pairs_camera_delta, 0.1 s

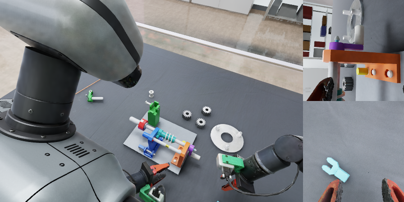R 236 257 565, -47 63 61, 24 -58 78, 29. L 41 231 597, 85 -13 51, -17 85 51, 51. Camera 696, 0 -66 -76

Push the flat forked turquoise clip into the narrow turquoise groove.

R: position x=+4 y=+16 z=-4 rotation rx=+5.5 ry=-8.5 rz=-15.7 grip=-1 | L: position x=+0 y=+0 z=+0 rotation rx=+0.1 ry=+0.0 rz=+0.0 grip=-1
